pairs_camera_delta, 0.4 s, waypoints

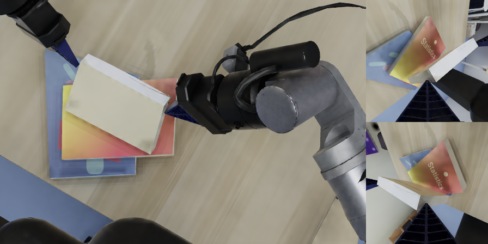R -22 -20 990, -63 0 78, 64 57 52, 0. L -189 -106 1003, 49 55 68, 60 36 -72, 0. Camera 1161, 0 -18 -98

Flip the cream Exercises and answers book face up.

R: position x=-8 y=-7 z=-10 rotation rx=+0.4 ry=-1.3 rz=+0.3 | L: position x=+6 y=+0 z=-7 rotation rx=-0.4 ry=+1.2 rz=+0.3
